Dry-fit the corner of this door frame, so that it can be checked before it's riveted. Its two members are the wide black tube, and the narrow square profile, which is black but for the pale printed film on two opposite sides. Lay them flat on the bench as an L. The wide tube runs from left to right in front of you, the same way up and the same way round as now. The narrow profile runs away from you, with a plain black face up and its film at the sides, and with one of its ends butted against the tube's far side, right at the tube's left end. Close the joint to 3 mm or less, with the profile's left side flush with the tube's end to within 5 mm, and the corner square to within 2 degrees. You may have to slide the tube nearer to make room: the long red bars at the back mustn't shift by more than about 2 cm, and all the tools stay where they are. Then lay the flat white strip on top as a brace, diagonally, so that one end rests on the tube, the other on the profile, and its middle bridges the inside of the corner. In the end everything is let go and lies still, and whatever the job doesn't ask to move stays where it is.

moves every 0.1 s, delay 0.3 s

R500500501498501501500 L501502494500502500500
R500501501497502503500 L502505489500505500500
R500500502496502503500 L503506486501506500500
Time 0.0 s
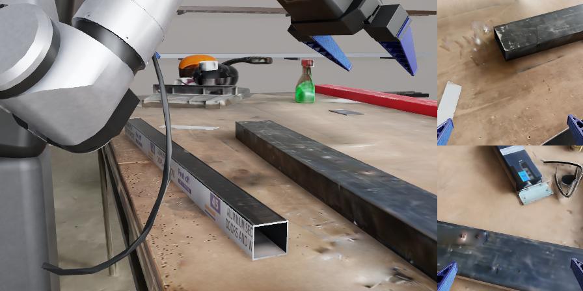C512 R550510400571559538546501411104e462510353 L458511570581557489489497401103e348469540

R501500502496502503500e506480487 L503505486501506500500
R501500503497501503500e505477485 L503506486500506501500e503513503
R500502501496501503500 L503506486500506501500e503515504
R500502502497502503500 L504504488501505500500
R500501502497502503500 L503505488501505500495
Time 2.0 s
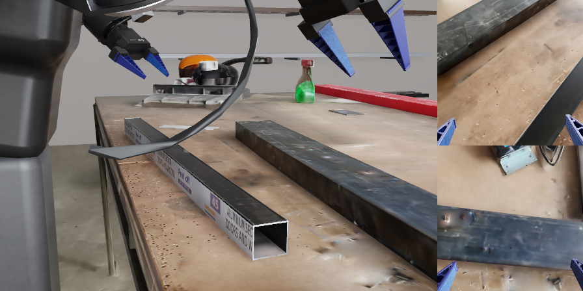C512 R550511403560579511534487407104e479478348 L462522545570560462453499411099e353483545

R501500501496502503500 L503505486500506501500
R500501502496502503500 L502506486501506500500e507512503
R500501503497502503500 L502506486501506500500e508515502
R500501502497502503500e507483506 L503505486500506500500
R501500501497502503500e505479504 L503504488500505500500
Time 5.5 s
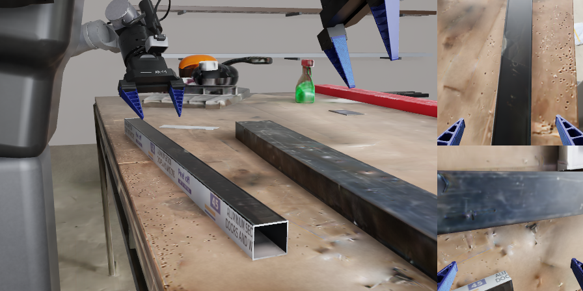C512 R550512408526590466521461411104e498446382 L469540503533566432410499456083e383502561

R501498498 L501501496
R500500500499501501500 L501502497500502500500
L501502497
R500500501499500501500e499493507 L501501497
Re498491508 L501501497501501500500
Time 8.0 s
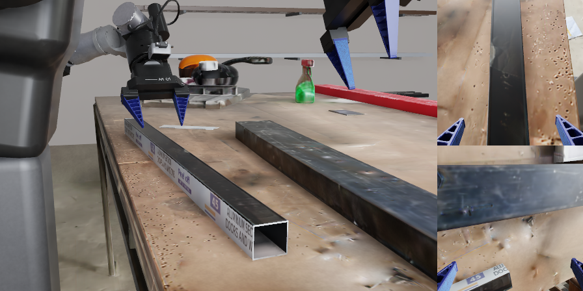C512 R550512409520589460520456412104e498441391 L470544496526567430407499464083e391506561

L503512493
L503510494501500500500
L503510495
L502511495
L501514497
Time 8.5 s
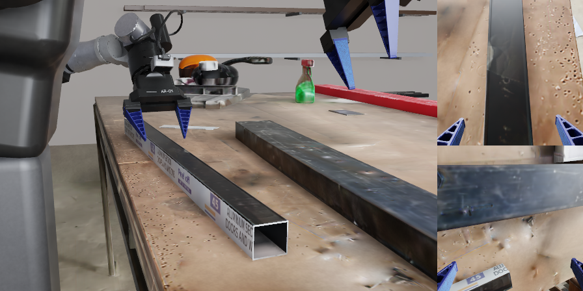C512 R550512409520589460520456412104e498441391 L471551492526567431407499464083e392510559

L501514497
L501514497
L501514497
L501512497
L500506498499500500460e500497503
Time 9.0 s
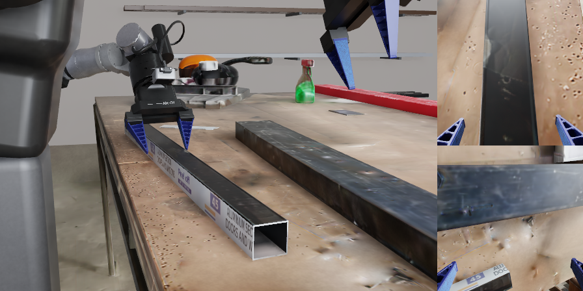C512 R550512409520589460520456412104e498441391 L472557490526568431406500465083e393512557

L500502499499500500460e500495505
L500501501500500500460
L500500500500500500460
L500500500500500500460
L500500500500500500460
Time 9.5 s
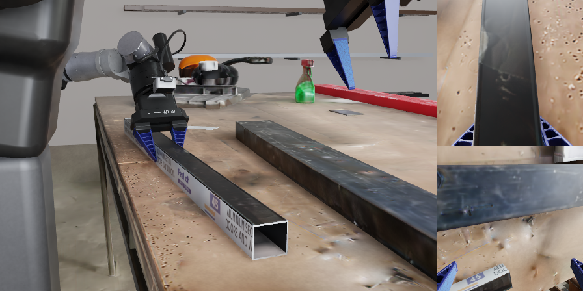C512 R550512409520589460520456412103e498441391 L473561490526567430406500465048e393513557

L500500500500500500460
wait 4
R501501504501500500500 L500494500
R502502508502500500500 L500488500
R503502510503500500500 L501483500
R504502510504500500500 L502482499
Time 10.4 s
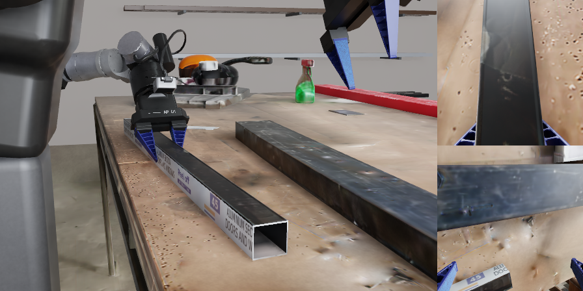C512 R550513409520590460520457412104e498441391 L473561490526567430406499465046e393513557

R504502510504500500500 L502482498
R503503510503500500500 L502482498
R503503511503500500500 L502482499
R501502507 L503488499
R502502507502500500500 L505489501500499499490
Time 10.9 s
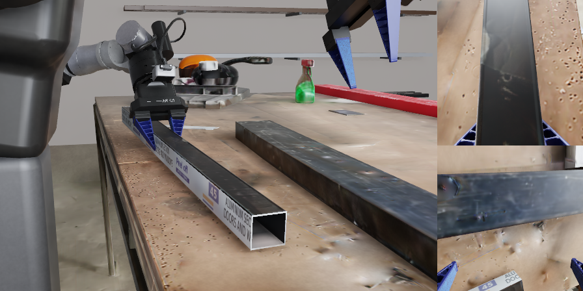C512 R552513414521591465520461410103e498442393 L472554490525568431406499465046e394510559

R503503510503499501500 L506487503500498499490
R504503512504499501500 L508484504499498498490
R504502512504500500500 L508485504499497499490
R504503512504500500500 L508485504500497499490
R504503512504500500500 L507485504500498499490
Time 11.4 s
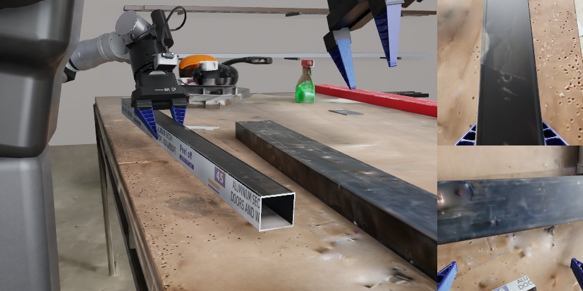C512 R553514419521593470521465409103e499443395 L473548491527568431407499463046e395508561

R503503510504500500500 L509490506499497499490
R503502510503500500500 L512495508499495499490
R503502510503500500500 L513497509499495499490
R503503511504500500500 L514497509500495499490
R503503510504500500500 L514497509500495499490
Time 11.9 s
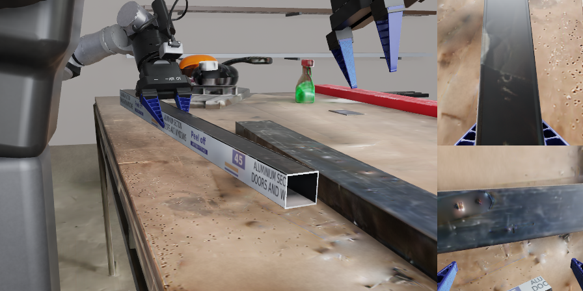C512 R555515424521595476521471407103e499444398 L477544494530568433409499458046e397507563

R503502510503500500500 L514497509499495498490
R503502510503500500500 L514497510499495498490
R502502507 L509497506500496499490
R502502506502500500500 L509497506500496499490
R502502509503499500500 L512496507499496499490
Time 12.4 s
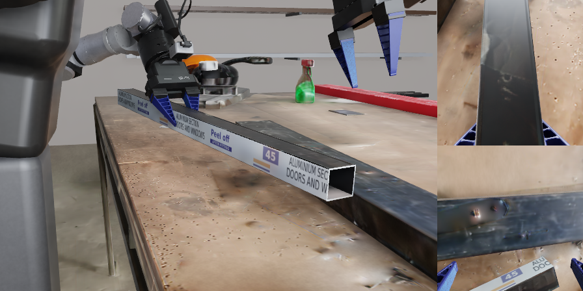C512 R557516429522596481521477405103e500445400 L482544499536568436413499451046e398507563

R503503510503499500500 L514497510499495499490
R503503510503500500500 L514496510500495498490
R503502510503500500500 L514496510500495498490
R503502510504500500500 L514496510499495499490
R503503511504500500500 L514497510499494499490
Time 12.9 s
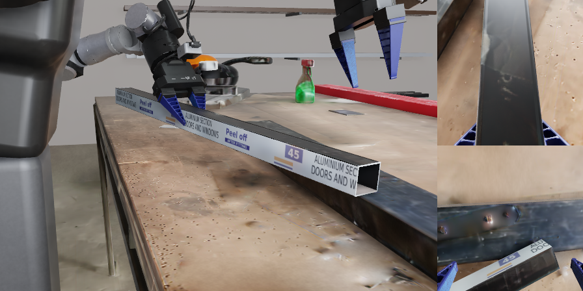C512 R559517434522596486522481404103e500446402 L487544503540568438417499445046e398507563

R502502506 L510497506500496498490
R501502507502500501500 L510496505500497498490
R502502509503500501500 L512496507499496499490
R503502510503500500500 L514497510499495499490
R504502509503500500500 L514497510500494499490
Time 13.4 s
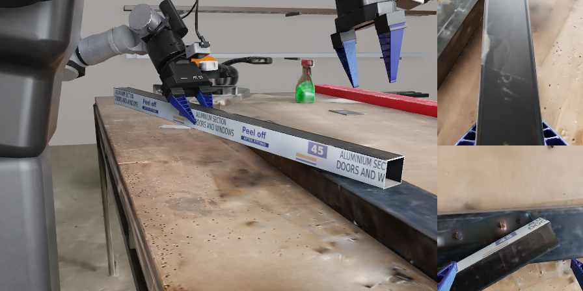C512 R560518438522597491522485404103e500447404 L492544508545568442421499438046e399507563

R503503510503500500500 L514496510500494499490
R503503510504500500500 L514496510499495498490
R503502510504500500500 L514496510499495498490
R502502506 L510496506500497498490
R501502507502500500500 L510496505500497499490
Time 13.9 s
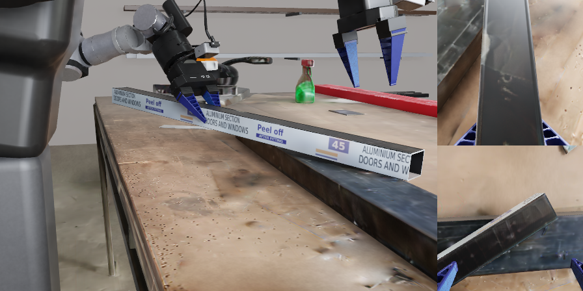C512 R562519443523597496523490403103e500449407 L497544513550568446427499432046e401507563

R502502509503500500500 L512496508499496499490
R503502510503500500500 L513496510500495498490
R503503510503500500500 L514496510500495498490
R503503510503500501500 L514495509499495498490
R503503510503500501500 L514496509499495499490
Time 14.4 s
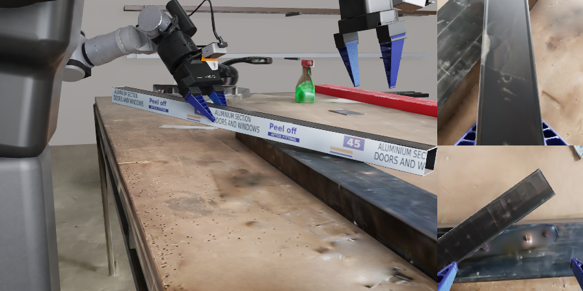C512 R564520447523597500523495403103e501450408 L501544517553568450432499427046e403507563

R503502509503500500500 L514496509500495499490
R502501506 L510496506500497498490
R501507504 L509496505499497498490
R500513504 L511496507499496499490
R500515503 L513496510500495499490
